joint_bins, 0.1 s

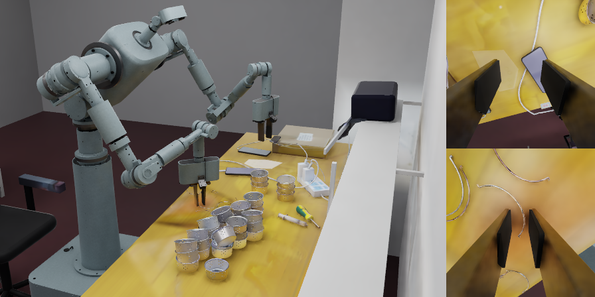R joints -14 90 29 -92 27 105 117, 310 -38 17, 1 0 -100, -78 -62 -1, 20. L joints -160 -76 118 -116 -30 128 -21, 455 373 172, 0 -1 -100, -34 -94 1, 50. Camera 1002 -1675 887, -32 88 -34, 94 34 0

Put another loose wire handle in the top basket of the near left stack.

128 128 128 129 128 127 128 50 128 128 128 128 128 128 128 145
